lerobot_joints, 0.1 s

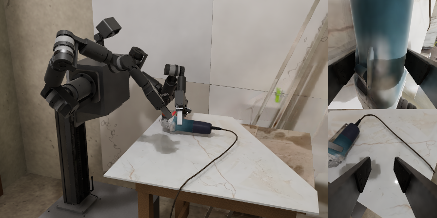R joints 51 67 131 109 105 -30 -137, 429 -199 209, 50 30 -81, 50 -86 0, 38. L joints 28 91 114 92 124 109 -66, 411 54 59, 18 -60 -77, 9 -77 63, 66. Camera 946 -1679 806, -32 88 -34, 94 34 0
{"right_j1.pos": 50.5, "right_j2.pos": 66.8, "right_j3.pos": 131.2, "right_j4.pos": 108.6, "right_j5.pos": 105.1, "right_j6.pos": -29.9, "right_j7.pos": -137.1, "right_grip.pos": 44, "left_j1.pos": 28.3, "left_j2.pos": 91.0, "left_j3.pos": 114.0, "left_j4.pos": 92.0, "left_j5.pos": 124.1, "left_j6.pos": 108.6, "left_j7.pos": -66.0, "left_grip.pos": 76}

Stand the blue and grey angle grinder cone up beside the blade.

{"right_j1.pos": 50.5, "right_j2.pos": 66.8, "right_j3.pos": 131.2, "right_j4.pos": 108.6, "right_j5.pos": 105.1, "right_j6.pos": -29.9, "right_j7.pos": -137.1, "right_grip.pos": 44, "left_j1.pos": 29.9, "left_j2.pos": 90.6, "left_j3.pos": 114.3, "left_j4.pos": 92.5, "left_j5.pos": 124.6, "left_j6.pos": 107.3, "left_j7.pos": -65.7, "left_grip.pos": 52}
